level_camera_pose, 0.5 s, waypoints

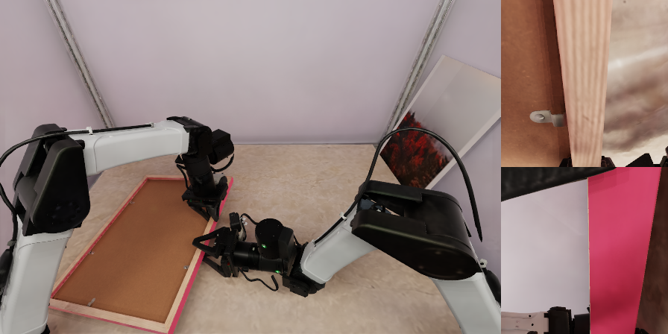R -117 500 293, -97 13 21, 13 99 -2, 54. L -105 498 388, 14 98 -17, 96 -17 -21, 14. Camera 579, 0 64 77, 100 0 0
R471625323403513521513599498054 L474625347514598483596483479014

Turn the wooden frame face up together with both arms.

R467628324404517522517599497055 L474625347514598483596483479000
